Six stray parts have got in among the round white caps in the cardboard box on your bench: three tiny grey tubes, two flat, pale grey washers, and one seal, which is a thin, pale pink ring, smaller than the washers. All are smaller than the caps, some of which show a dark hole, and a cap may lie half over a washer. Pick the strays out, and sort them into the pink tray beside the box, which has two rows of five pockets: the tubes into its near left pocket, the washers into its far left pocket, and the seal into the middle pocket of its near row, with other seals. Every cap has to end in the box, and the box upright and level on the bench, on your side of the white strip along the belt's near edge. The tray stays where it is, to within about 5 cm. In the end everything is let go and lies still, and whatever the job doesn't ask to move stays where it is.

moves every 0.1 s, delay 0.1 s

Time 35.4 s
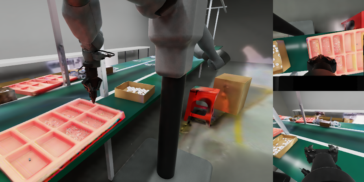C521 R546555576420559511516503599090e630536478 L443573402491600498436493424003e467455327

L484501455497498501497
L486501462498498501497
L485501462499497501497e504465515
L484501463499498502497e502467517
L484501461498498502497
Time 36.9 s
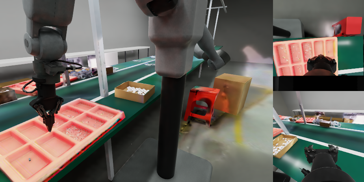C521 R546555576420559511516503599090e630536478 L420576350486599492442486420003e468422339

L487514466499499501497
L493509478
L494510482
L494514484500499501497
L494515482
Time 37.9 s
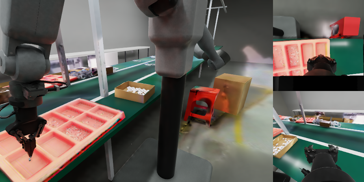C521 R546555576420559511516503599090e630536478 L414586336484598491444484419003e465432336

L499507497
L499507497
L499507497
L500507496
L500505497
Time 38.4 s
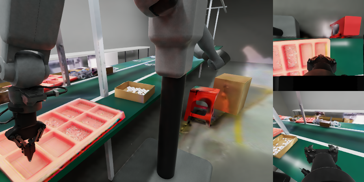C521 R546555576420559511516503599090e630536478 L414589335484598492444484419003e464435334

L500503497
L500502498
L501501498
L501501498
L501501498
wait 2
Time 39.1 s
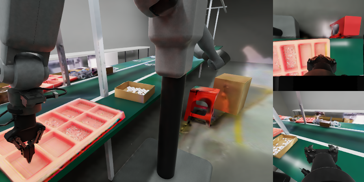C521 R546555576420559511516503599090e630536478 L413590334484598491444484419003e464436334

hold
hold
L501500500500499500516
L501500500500499500516
L500500500500500500513
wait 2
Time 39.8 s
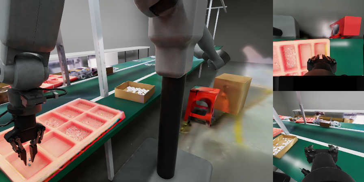C521 R546555576420559511516503599090e630536478 L413590334484598491444484419018e464435335

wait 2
L503487505
L506475509
L508471517
L513476523
L517482529501501499500
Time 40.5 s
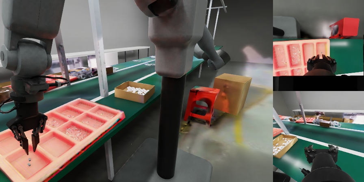C521 R546555576420559511516503599090e630536478 L416582338484598491445483418018e465428338

L517486530
L517489532501501498500
L516490533e500487510
L516492534e500489509
L518494533
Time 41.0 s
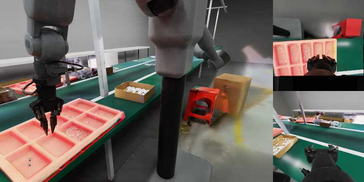C521 R546555576420559511516503599090e630536478 L424575352486599492444485419018e467420342

L519496534501501498500
L517495534
L516496534
L518497534501501499500
L519499534
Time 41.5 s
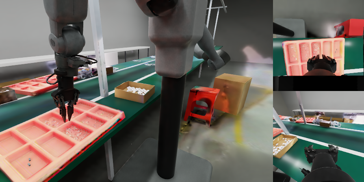C521 R546555576420559511516503599090e630536478 L432573368487599492444486419018e467419343

L519500533502501499500
L519500534
L518500533501501498500e491509501
L519500534e489512502
L518500534
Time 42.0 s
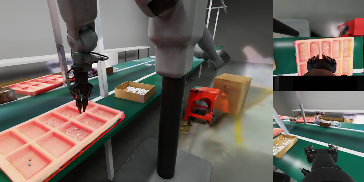C521 R546555576420559511516503599090e630536478 L441573385488599493443488419018e464425342

L520500535501502499500
L519500534
L519500533501501498500
L519500534
L517500534502501499500
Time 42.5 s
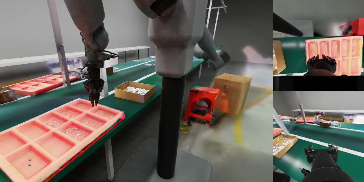C521 R546555576420559511516503599090e630536478 L450573400490599493442489419018e458434342

L518500534
L518500533501501499500
L518499533
L518499533501502499500
L518500532
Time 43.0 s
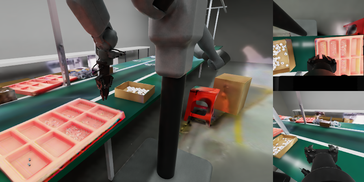C521 R546555576420559511516503599090e630536478 L458573416491600496442491419018e447440353

L518500531
L518500532500502499500
L518500532
L515500532501501499500e487509537
L515500532e489510535
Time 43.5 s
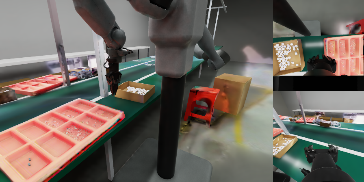C521 R546555576420559511516503599090e630536478 L468573432493600496440493420018e437441375

L515501533
L516501533501501499500
L516500533
L515500533
L515500533501501499500
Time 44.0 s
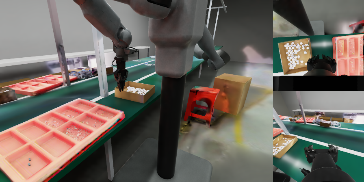C521 R546555576420559511516503599090e630536478 L476573447495600497440495420018e433446394

L515500533
L515500533
L516500534
L516500533501501499500
L516500534
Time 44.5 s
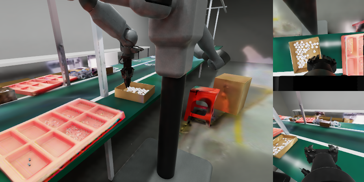C521 R546555576420559511516503599090e630536478 L485573463496600498439496421018e434450412

L515500533
L516500534501500499500
L516500533e505519523
L516501533e505523522
L517502533502500499500
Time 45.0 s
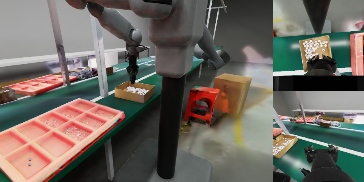C521 R546555576420559511516503599090e630536478 L493573479498600498438497421018e437456426

L510501521
L507508515
L508513514e503526509
L508514514e502529507
L506508509
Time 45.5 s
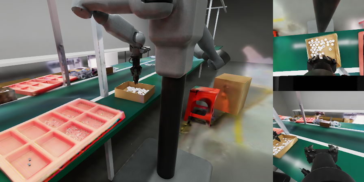C521 R546555576420559511516503599090e630536478 L498577488498600500438498422018e439464433

L502507505
L501509502
L501511500e500514498
L501509500e499513497
L501507500
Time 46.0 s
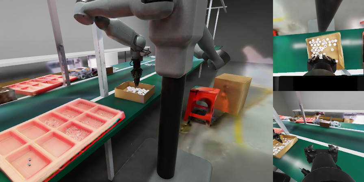C521 R546555576420559511516503599090e630536478 L499581489498600500438499421018e440470434

L500506502
L500506501
L500507500
L501506500
L501503500
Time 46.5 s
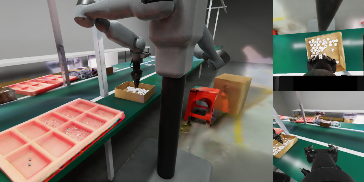C521 R546555576420559511516503599090e630536478 L499584490498600500439499421018e440473434

hold
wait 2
L501503501
L501505501
L502507500
L501505499
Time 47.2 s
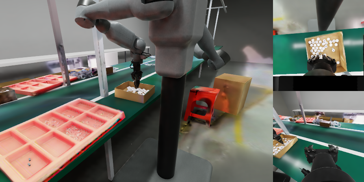C521 R546555576420559511516503599090e630536478 L499586490498600500438499421018e440474434

L501504499
L500505500
L500507500
L500505500
L500504500
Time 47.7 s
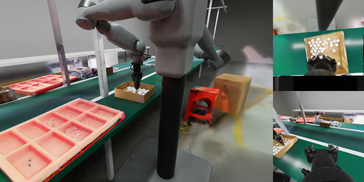C521 R546555576420559511516503599090e630536478 L499588490498600500438499421018e441475435

L500505501
L500505500
L500504500
L500504500
L500504500
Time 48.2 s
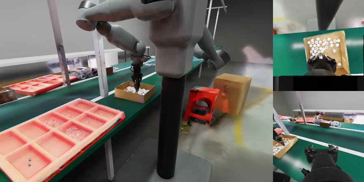C521 R546555576420559511516503599090e630536478 L499590490498600500438499421018e441476435

L500503500
L500503500
L501504500
L501504500
L500500500
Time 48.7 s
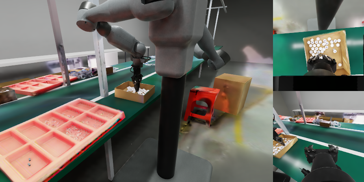C521 R546555576420559511516503599090e630536478 L499591490498600500438499421018e441477435

hold
L500499500
L500498500
L500498499
hold
L500500500
L499501500
L499501500500500500481
L499501500500500500481
L499500500500500500490
L500500500500500500491
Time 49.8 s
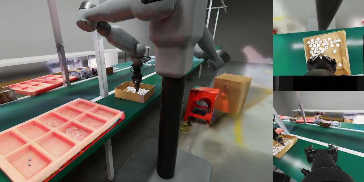C521 R546555576420559511516503599090e630536478 L499591490498600500438499421009e441477435

L500500500500500500491
L500500500500500500491
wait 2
L500494500
L500488500
L500474500
L501464501
L501459502
L501459501
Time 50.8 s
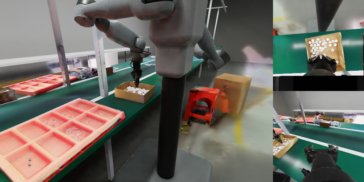C521 R546555576420559511516503599090e630536478 L499581489498600499439498421009e440472434

L501475501
L501491502
hold
hold
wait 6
L494499487499501501491
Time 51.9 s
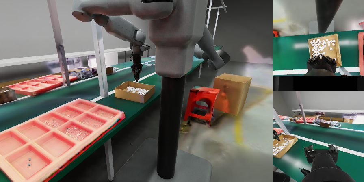C521 R546555576420559511516503599090e630536478 L499573490498600500438499421009e438466431

L487499474498503501491
L483501466498504502491
L483501466498504502491
L486501465498504501491
L485501466498504501491
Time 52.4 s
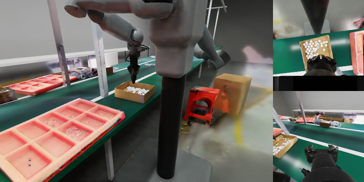C521 R546555576420559511516503599090e630536478 L492572477496600497434495425009e435463422

L485501466497504502491
L484500467497504502491e496483478
L484500466498504502491e497482476
L483500466498504502491
L485501465497504501491
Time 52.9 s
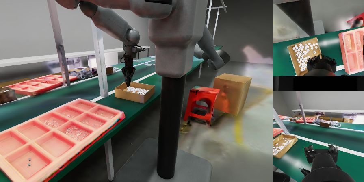C521 R546555576420559511516503599090e630536478 L484572460492600494429490430009e432456409

L485501466498504501491
L485501466498504501491
L486500466497504501491
L485500467497504502491
L485500466498503502491
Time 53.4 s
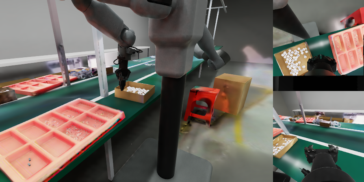C521 R546555576420559511516503599090e630536478 L476572444489599490424485437009e432452393

L486501465498503501491
L486501465497504501491
L486500466497504501491
L486500467498503501491
L486500466498503501491
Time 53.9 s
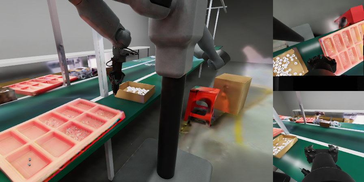C521 R546555576420559511516503599090e630536478 L467572427485598487420481443009e436448375

L486501466498503501491
L486501466498503501491
L486501466497503501491
L486500466497503501491
L486500467498503501491
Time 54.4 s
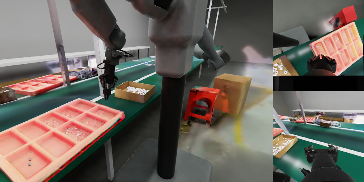C521 R546555576420559511516503599090e630536478 L459572410481597485416476451009e445447353

L487501467498503501491e527491467
L487501467498503501491e524482478
L485500465497503501491
L485501465498502501491
L483501465498502502491e507456515
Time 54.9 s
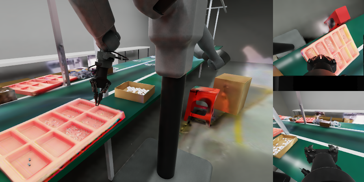C521 R546555576420559511516503599090e630536478 L452572394478596483413473458009e457441339

L483500463497503502491e499449530
L481499462496504502491
L483500462496503502491
L482500463497503502491e501475520
L483501463497503502491e500479520
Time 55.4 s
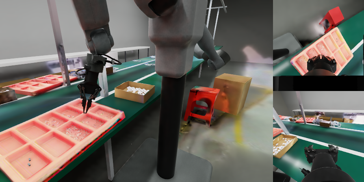C521 R546555576420559511516503599090e630536478 L444573378474595482412469465009e460424346

L483501461496503502491
L485503463497503501491
L483502463497503501491
L482502463497503502491
L482504464497503502491
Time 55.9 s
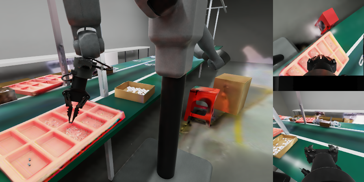C521 R546555576420559511516503599090e630536478 L435573361470593480410465472009e460417352

L483506463497503502491
L483507463497504502491
L484509464497504501491e491508504
L484512465497503501491e489512502
L484513466496503501491
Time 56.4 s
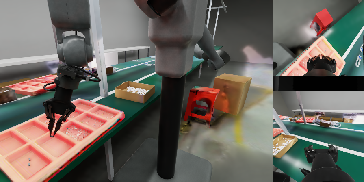C521 R546555576420559511516503599090e630536478 L426577345465591479410461480009e458419353

L492509478498502500491
L493510483499502501491
L492513483498502501491
L492514482498502501491
L493508489
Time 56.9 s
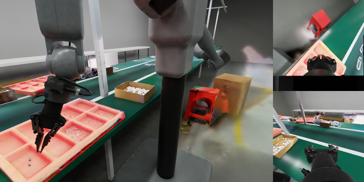C521 R546555576420559511516503599090e630536478 L422583335463590477410460485009e455426351

L496509492
L496510495
L497510495
L497507495
L498507495
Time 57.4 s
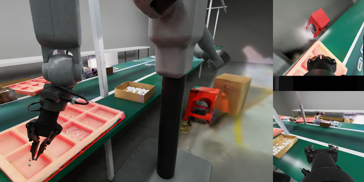C521 R546555576420559511516503599090e630536478 L420587332462590477410459486009e454431348

L498506496
L499506496
L499506496
L499505497
L499503498
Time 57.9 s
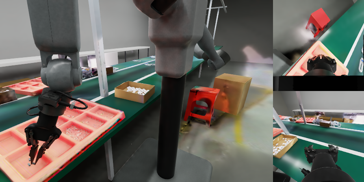C521 R546555576420559511516503599090e630536478 L419590331462590477410459486009e454433347

L500501498
L501501498
L501501498
L501501498
L500501498
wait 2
